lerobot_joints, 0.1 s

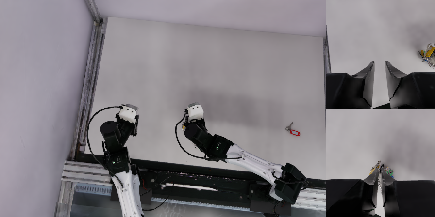R joints 65 102 78 -20 30 26, 258 89 156, 71 37 -60, 46 -89 0, 1. L joints 21 39 45 -37 32 17, 242 315 232, 87 -24 -43, -26 -97 2, 19. Camera 11 173 1369, 23 3 -97, 11 -99 0
{"right_j1.pos": 65.0, "right_j2.pos": 102.1, "right_j3.pos": 78.0, "right_j4.pos": -20.1, "right_j5.pos": 29.9, "right_j6.pos": 25.8, "right_grip.pos": 2, "left_j1.pos": 21.1, "left_j2.pos": 39.3, "left_j3.pos": 45.0, "left_j4.pos": -37.3, "left_j5.pos": 32.5, "left_j6.pos": 17.3, "left_grip.pos": 23}

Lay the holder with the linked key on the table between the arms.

{"right_j1.pos": 66.4, "right_j2.pos": 103.6, "right_j3.pos": 80.8, "right_j4.pos": -23.6, "right_j5.pos": 32.5, "right_j6.pos": 28.4, "right_grip.pos": 0, "left_j1.pos": 21.1, "left_j2.pos": 39.3, "left_j3.pos": 45.0, "left_j4.pos": -37.3, "left_j5.pos": 32.5, "left_j6.pos": 17.3, "left_grip.pos": 24}
